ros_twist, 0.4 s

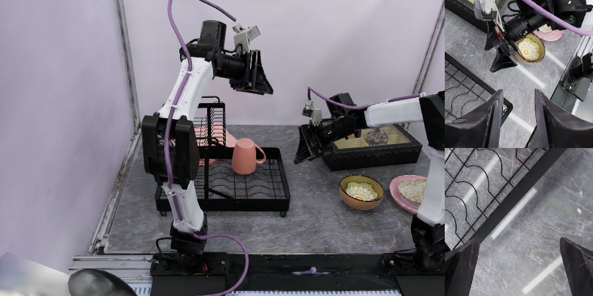R 340 -42 118, 33 68 -66, 67 -66 -34, 84. L 269 109 389, 39 -86 -34, -77 -51 40, 30. Camera -625 226 790, 83 -1 -55, 0 -100 0

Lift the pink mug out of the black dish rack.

right_twist: {linear: {x: 0.047, y: 0.111, z: 0.001}, angular: {x: 0.22, y: -0.42, z: 0.30}}
right_gripper: {position: 0.084}
left_twist: {linear: {x: 0.000, y: 0.000, z: 0.000}, angular: {x: 0.00, y: 0.00, z: 0.00}}
left_gripper: {position: 0.030}
